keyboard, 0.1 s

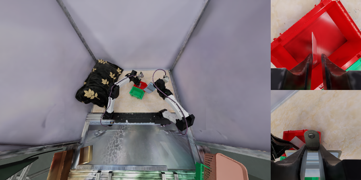R 203 711 482, 11 43 90, 82 47 -33, 20. L 17 876 587, 64 74 21, 44 -12 -89, 15. Camera 972, -3 87 49, 100 4 0

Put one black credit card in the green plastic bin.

R> r1 s2 i1 e1 l1 x10 L> a1 r4 s5 k1
